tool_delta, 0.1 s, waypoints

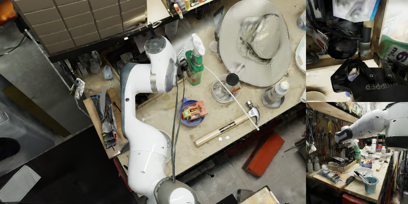R 95 1227 489, 25 97 6, 82 -25 51, 46. Camera 1273, 0 95 30, 100 0 0

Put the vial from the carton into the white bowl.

R501501502499500499499
